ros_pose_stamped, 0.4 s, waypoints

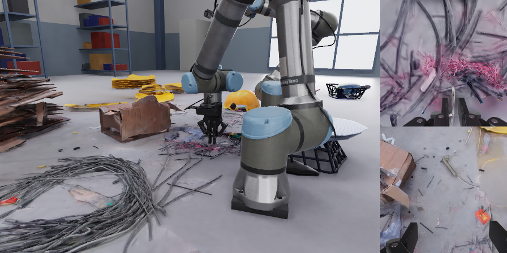R 375 -440 431, 47 0 -88, -2 -100 -1, 87. L 230 -13 21, 0 0 -100, 100 -9 0, 16. Camera -20 1028 377, 31 -91 -26, -95 -32 0
right_pose: {position: {x: 0.3748, y: -0.4401, z: 0.4310}, orientation: {x: -0.970, y: 0.012, z: -0.241, w: 0.003}}
right_gripper: {position: 0.0872}
left_pose: {position: {x: 0.2303, y: -0.0130, z: 0.0209}, orientation: {x: -0.739, y: -0.674, z: 0.001, w: 0.001}}
left_gripper: {position: 0.0156}

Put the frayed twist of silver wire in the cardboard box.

left_pose: {position: {x: 0.2305, y: -0.0132, z: 0.0140}, orientation: {x: -0.739, y: -0.674, z: 0.001, w: 0.002}}
left_gripper: {position: 0.0160}
